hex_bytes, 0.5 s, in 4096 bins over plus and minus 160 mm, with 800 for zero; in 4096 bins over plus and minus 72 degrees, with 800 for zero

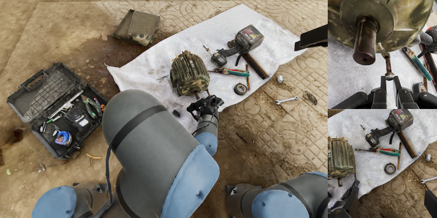R 363 307 306, -1 86 50, 100 2 -1, 88. L 212 686 369, 27 47 84, 67 -72 19, 12. Camera 746, -1 91 42, 100 1 0

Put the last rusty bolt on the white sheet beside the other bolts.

8008008008008008000006B87393E488D6E4A3DFFF
